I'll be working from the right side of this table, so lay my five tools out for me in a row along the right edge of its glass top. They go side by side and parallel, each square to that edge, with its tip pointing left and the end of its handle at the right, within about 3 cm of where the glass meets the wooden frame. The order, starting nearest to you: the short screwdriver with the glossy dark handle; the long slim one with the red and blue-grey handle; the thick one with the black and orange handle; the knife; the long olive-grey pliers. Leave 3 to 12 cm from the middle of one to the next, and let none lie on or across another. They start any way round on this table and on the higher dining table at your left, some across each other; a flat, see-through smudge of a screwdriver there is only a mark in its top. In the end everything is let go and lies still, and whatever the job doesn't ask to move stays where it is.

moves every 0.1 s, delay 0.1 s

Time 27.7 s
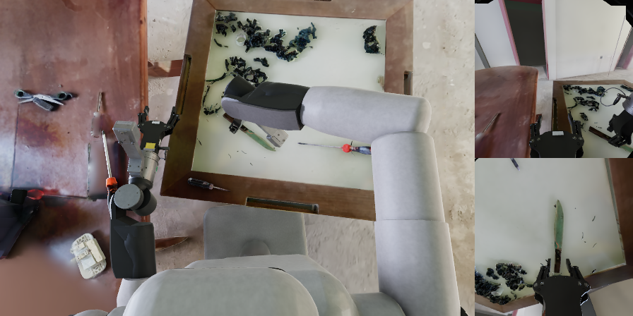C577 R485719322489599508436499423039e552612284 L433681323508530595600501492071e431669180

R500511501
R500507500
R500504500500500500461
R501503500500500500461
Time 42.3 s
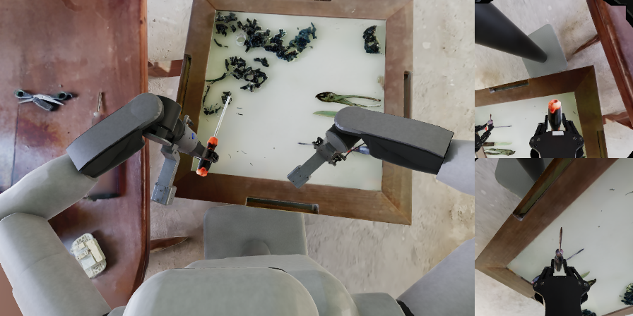C577 R553710293507600504449500586021e609608253 L468696292514599494407515535036e392625253

R554502490504535491490 L537522517503510507490e543499537
R548503489503531491490 L533521515503509506490e541496531
R544503489501527491490 L529520515503508507490
R536505491500522492490 L524519512502506506490
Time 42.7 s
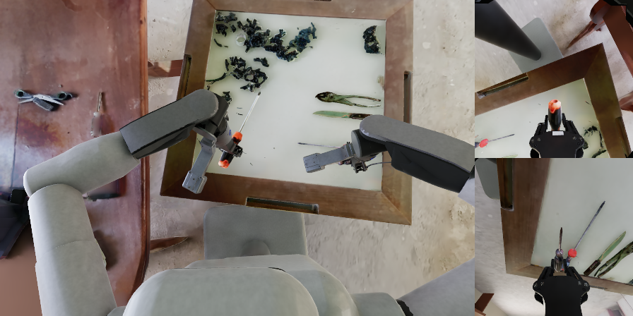C577 R574710289522598502493500600021e614608244 L482705298504600497412505547036e408627266

R531507493500519493490 L521520510502505504490
R520515496500512496490 L512523506501503503490e521496510
R511521498500506498490 L507526501e515493508
R505521498500503499490 L499521504
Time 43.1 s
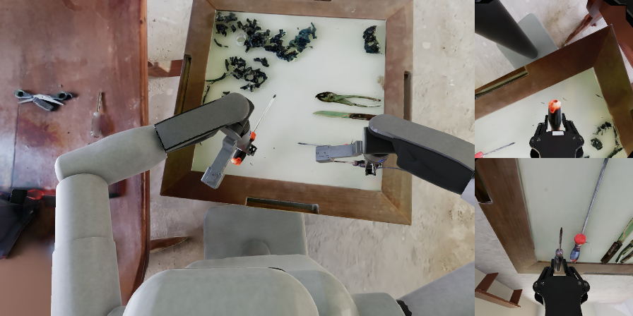C577 R583715287528596497512500599021e615610243 L489715300500600498414501551036e418628270

R501519499 L498518501
R500514499 L500513499
R500509499 L500509499e504489506
R500505500500500499515 L500504500501501500514e503483507
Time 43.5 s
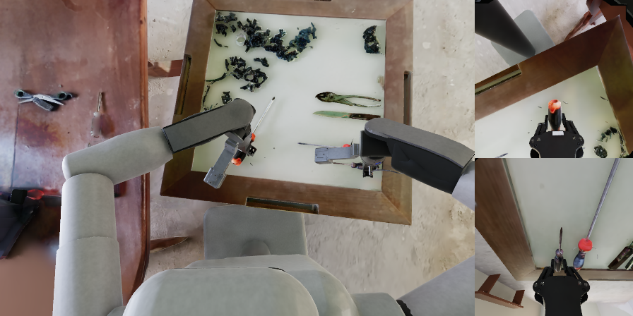C577 R583721286528596496514500599022e614612244 L489720300500600498414501551036e421627271

R500503500500500499515 L496500504502501501514
R500501501500499500512 L499499502501500500512
R501501501
hold
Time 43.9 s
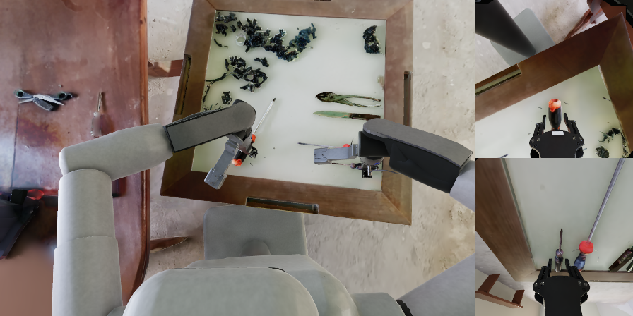C577 R583721287528596497513500599034e614612245 L488720301500600499414500551048e421624272

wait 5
R500494500 L500494500
R500488500 L500488500
R493479500500499500500 L496478502
R488474501500497500500 L493472503e491471505
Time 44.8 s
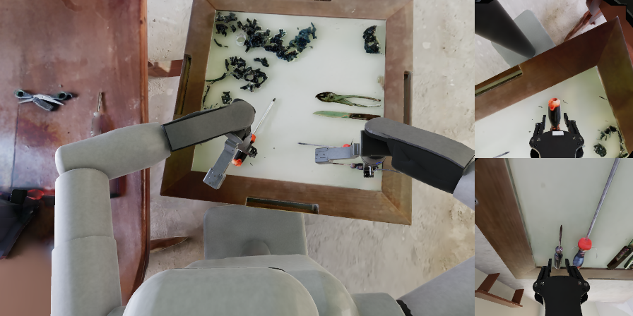C577 R582717286529596497512500599034e614611245 L488716300500600499414500551048e419621272

R469479505500490502506 L483472509503497499500e482469501
R455485507501485503506 L473475513505495499500
R440491507500480503509 L465479513504494498500
R434494507499477503506 L463480513504494498500
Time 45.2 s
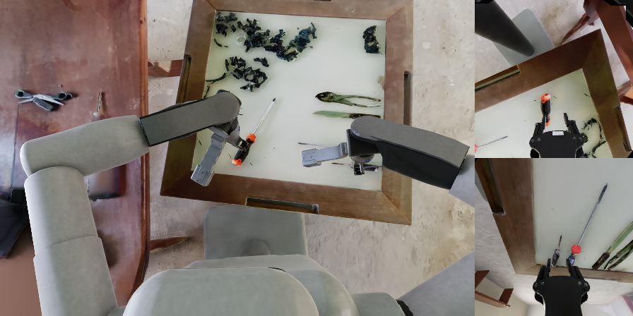C577 R563710290525597503489500599043e607610254 L476705305502600504411500545048e408612269

R430495507499476503510 L461479514505493498500
R430495507499476503507 L462479514505493498500
R430495508499476503509 L462480515506493498500
R430495509499477503506 L461480515506493498500
